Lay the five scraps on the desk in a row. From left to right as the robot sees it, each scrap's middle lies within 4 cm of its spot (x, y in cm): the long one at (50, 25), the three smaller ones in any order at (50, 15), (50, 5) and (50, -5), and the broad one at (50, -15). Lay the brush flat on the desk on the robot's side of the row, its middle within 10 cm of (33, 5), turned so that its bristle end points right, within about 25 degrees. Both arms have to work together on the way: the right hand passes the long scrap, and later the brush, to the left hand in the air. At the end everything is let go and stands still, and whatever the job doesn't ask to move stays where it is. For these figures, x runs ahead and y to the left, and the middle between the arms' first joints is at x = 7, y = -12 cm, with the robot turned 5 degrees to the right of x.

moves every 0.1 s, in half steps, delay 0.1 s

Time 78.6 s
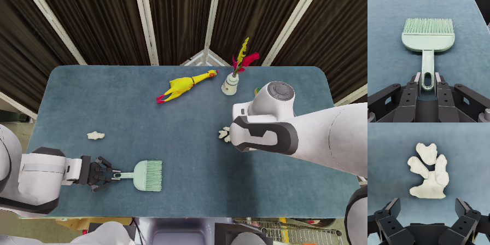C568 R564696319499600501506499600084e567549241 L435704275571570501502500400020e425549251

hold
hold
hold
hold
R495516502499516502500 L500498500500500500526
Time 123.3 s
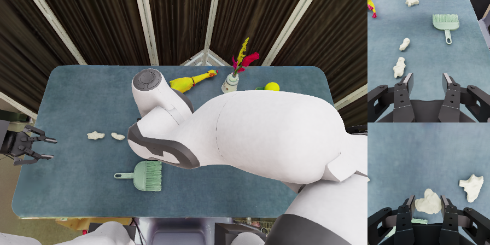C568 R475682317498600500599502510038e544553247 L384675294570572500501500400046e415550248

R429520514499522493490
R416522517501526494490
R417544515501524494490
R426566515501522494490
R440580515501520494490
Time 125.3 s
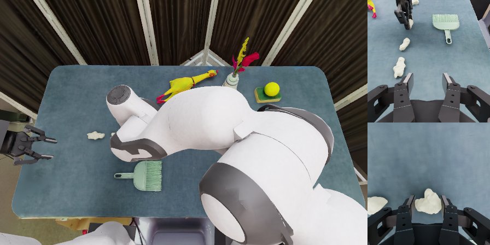C568 R455704316500600497600500491038e530570262 L384675294570572500501500400046e415550248

R491512518507502499490
R492510514507502499490
R495508509
R497504505
hold
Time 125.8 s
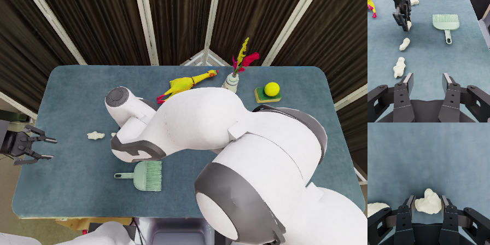C568 R454706318500600500599500490038e528571263 L384675294570572500501500400046e415550248

hold
hold
hold
hold
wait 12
R502498496500500500526
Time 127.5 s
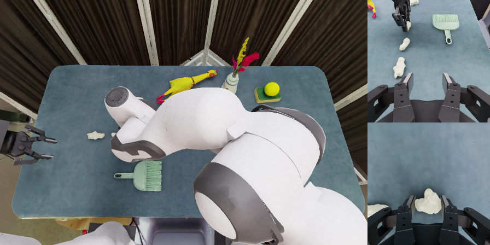C568 R454706319500600501599500490038e528571263 L384675294570572500501500400046e415550248

R502496496500500500526
R502492496500500500526
R502490496500500500520
R504450497500500500511
R505412496
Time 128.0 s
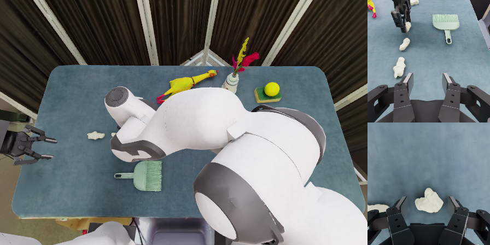C568 R454706319500600501599500490062e528571263 L384675294570572500501500400046e415550248

R531384494498506499486
R561368487496510498486
R591400483495516497488
R609438479494520499500
R614474473492522498500
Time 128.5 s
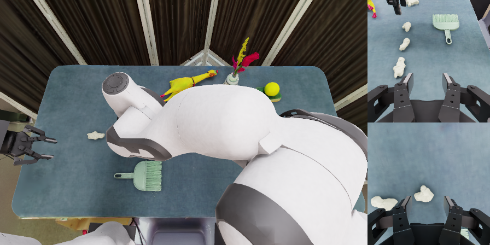C568 R457689321499600503599501485050e534562256 L384675294570572500501500400046e415550248

R613498472491522500500
R604506474493524501500
R600506478496524503500
R598504482498526504500
R597502484500528504500
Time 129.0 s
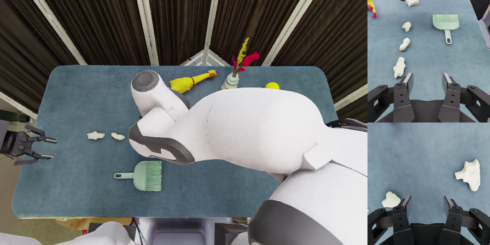C568 R480688319502600500595498469050e542555249 L384675294570572500501500400046e415550248

R598502486501528503500
R598502486501528503500
R596502486501530503500
R595502487500530504500
R595502487501530503500
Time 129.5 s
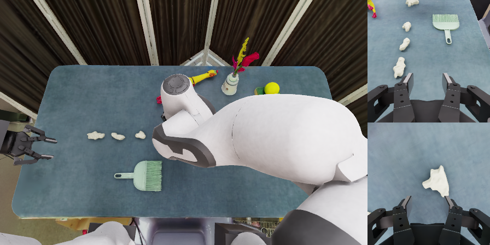C568 R497689318502600500590498456050e547551245 L384675294570572500501500400046e415550248

R595502487501530503500
R594502489501528503500
R594502489501528503500
R593504491501530503500
R593504491501530503500
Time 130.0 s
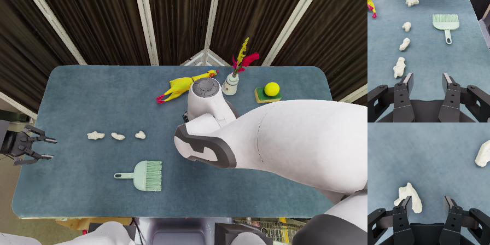C568 R516691317502600500581498441050e551549242 L384675294570572500501500400046e415550248

R593504491503528504500
R592504493503528504500
R586504492501526503500
R563500493500520504500
R550500495500514504500
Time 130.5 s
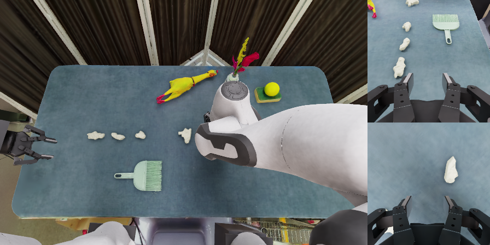C568 R536693317502600499569498427050e556548240 L384675294570572500501500400046e415550248

R543498496503508504500
R540498497503506504500
R538500497
R533498497
R526498498
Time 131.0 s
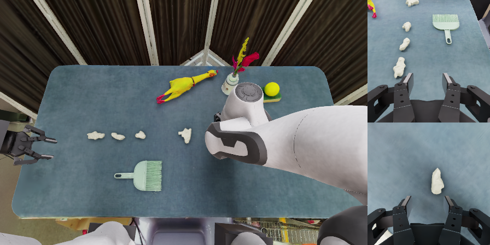C568 R543694316502600500564498423050e558547239 L384675294570572500501500400046e415550248

R522498498501502503500
R521498500
R521498500
R521498500
R516498500
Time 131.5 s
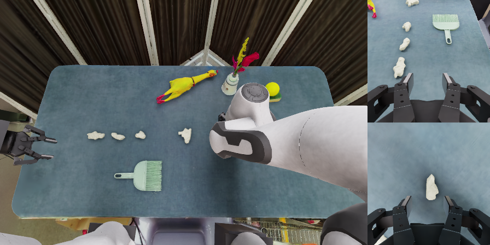C568 R548695316502600499563498422050e559547239 L384675294570572500501500400046e415550248

R512496499
R505496498
R503496499
R503496499
R503496499
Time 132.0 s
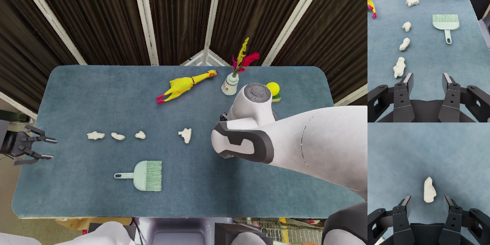C568 R549695316502600499563498422050e559547239 L384675294570572500501500400046e415550248

R503496499
R503496499
hold
hold
hold
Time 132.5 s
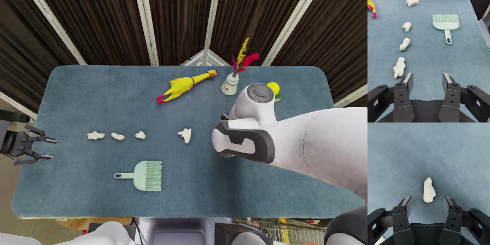C568 R550694316501600500563499423050e559547238 L384675294570572500501500400046e415550248

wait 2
R500520500
R500536500
R503548499
R504554500
R505552503
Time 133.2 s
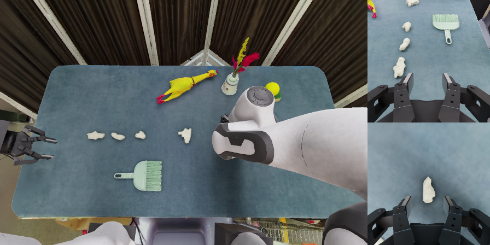C568 R550696315501600501563500423050e559547239 L384675294570572500501500400046e415550248

R504546505
R503540506
R502536508
R502534510
R502534510
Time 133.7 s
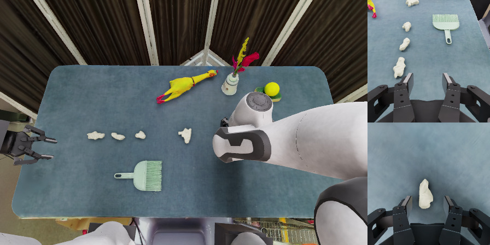C568 R551702314500600500563500423050e560550244 L384675294570572500501500400046e415550248

R500530509
R499526511
R498520512
R498518512
R498516512
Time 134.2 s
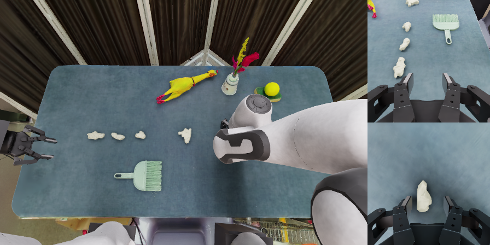C568 R551704313500600500564500423050e560551246 L384675294570572500501500400046e415550248

R498516512
R496514512
R495512509
R494506506
R498502504
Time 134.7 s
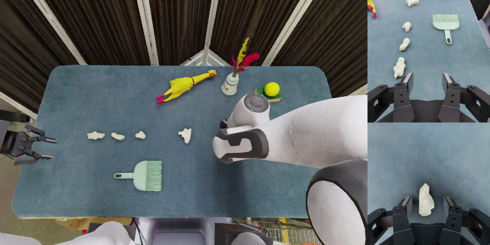C568 R551706315501600500564500423050e560552249 L384675294570572500501500400046e415550248

hold
R501496498
R501496498
R501496498
R501496498
R501496498
R501496498
R501496498
R501496498
R501496498
R501496498
R501496498
R502496496
R500498496
R500498496
R501500494
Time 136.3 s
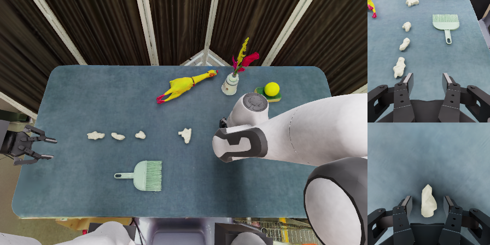C568 R551706316501600500563500423050e560552249 L384675294570572500501500400046e415550248

R501500494
R500500496
hold
hold
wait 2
R500500500499502502460
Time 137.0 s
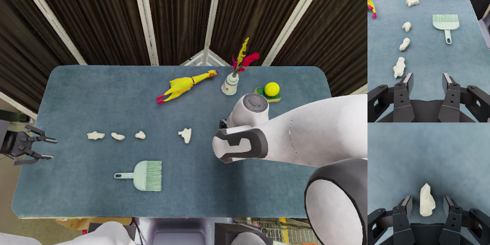C568 R551706315501600500563499423050e560552249 L384675294570572500501500400046e415550248

R500500500499502502460
R500500500499502502460
R500500500499502502462
R500500500499502502472
R500500500499500502481
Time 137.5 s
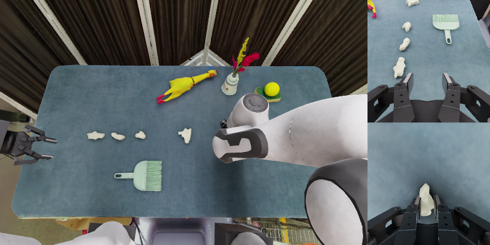C568 R551706315501600500563499422019e560552249 L384675294570572500501500400046e415550248

R498500499499500502481
R498500499500500500481
hold
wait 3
R497460501
R496420500
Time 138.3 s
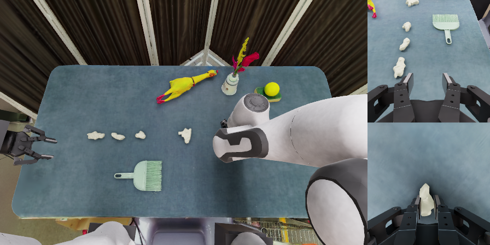C568 R551706315501600500562500422019e560552248 L384675294570572500501500400046e415550248

R472388501
R452368501
R428394498
R416428496
R407462496
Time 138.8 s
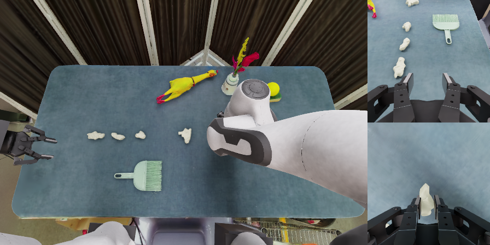C568 R543688316500600501564500423019e557546235 L384675294570572500501500400046e415550248

R403488498
R401498504
R400502508
R428506512
R428510516
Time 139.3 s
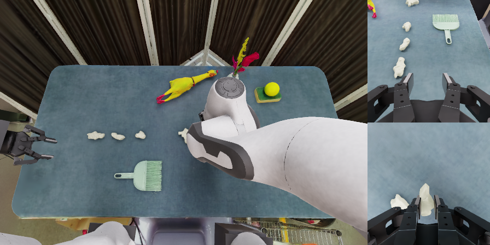C568 R525684315500600502564501423019e554545231 L384675294570572500501500400046e415550248

R424512519
R410512520
R429512519
R423512518
R420512518
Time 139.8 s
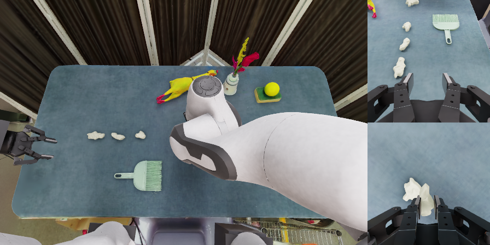C568 R512684315499600501564501423019e551546234 L384675294570572500501500400046e415550248

R410512520
R429514519
R424516519
R422520519
R410520520
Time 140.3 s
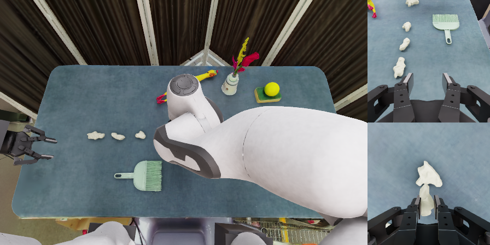C568 R498684315499600501564501423019e548548238 L384675294570572500501500400046e415550248

R429520519
R432540518
R437560521
R437572521
R448564520
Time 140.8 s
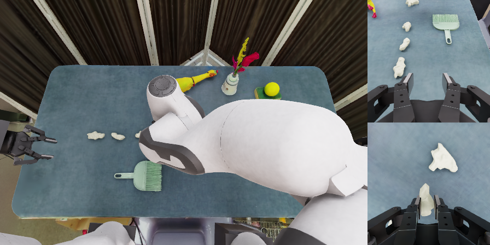C568 R486687315500600500564500423019e544551244 L384675294570572500501500400046e415550248

R464566524
R479564527
R488562527
R489560526
R488554523
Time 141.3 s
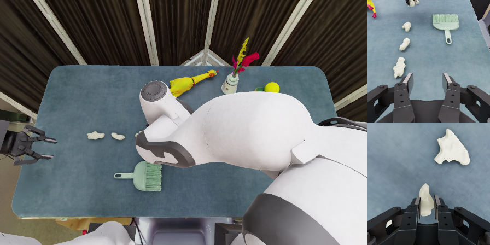C568 R481695315501600498564498423019e541556251 L384675294570572500501500400046e415550248

R486546522
R486542522
R486538522
R488538523
R488538523
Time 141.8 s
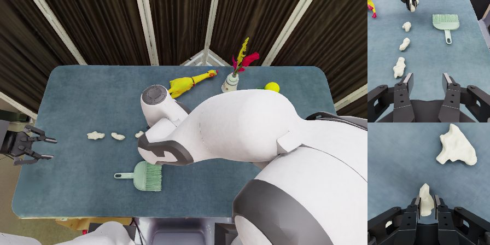C568 R481701315501600498564498423019e539559254 L384675294570572500501500400046e415550248

R489534521
R489528521
R490524522
R490520522504502500490
R491518520506502501490
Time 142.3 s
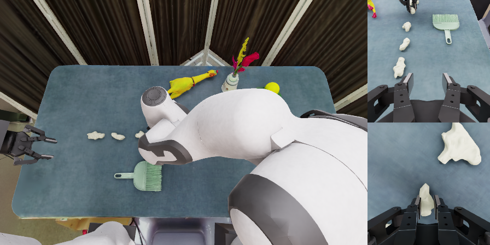C568 R480703316501600497564498423019e538560256 L384675294570572500501500400046e415550248

R491520520
R493518517
R494514511
R495508504
hold
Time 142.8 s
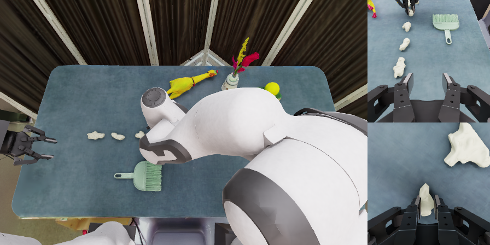C568 R479705318500600500563500422019e537562257 L384675294570572500501500400046e415550248

hold
R502494501
R503494499
R503496499
R504496497
R504496497
R504496497
R504496497
R504496497
R504496497
R504496497
R504496497
R504498497
R505498496
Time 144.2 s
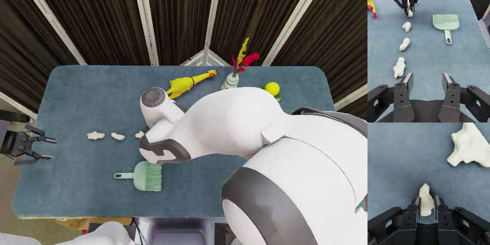C568 R479705319500600500563500422019e537563258 L384675294570572500501500400046e415550248

R505500496
R504500497
hold
hold
hold
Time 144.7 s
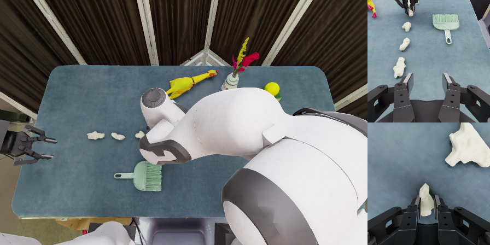C568 R479705318500600500563500422019e537562257 L384675294570572500501500400046e415550248

hold
R500498500498500499526
R500498500498500499526
R500494500498500499526
R500492500498500499518
R500452500498500499509
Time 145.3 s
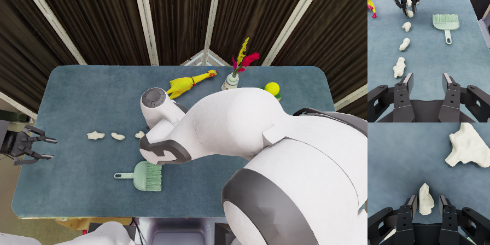C568 R479705318500600501563500422040e537561257 L384675294570572500501500400046e415550248

R501414498
R500376496
R499350493
R499340488
R500340487
